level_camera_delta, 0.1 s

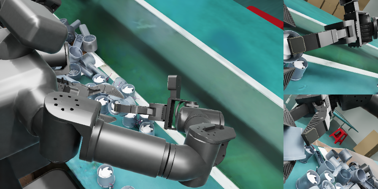R -72 982 872, -89 26 37, 44 68 59, 55. L -79 979 868, 90 43 3, -33 73 -60, 73. Camera 1137, 0 72 69, 100 0 0

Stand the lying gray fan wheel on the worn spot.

R500500500500500500486 L500500500500500500467
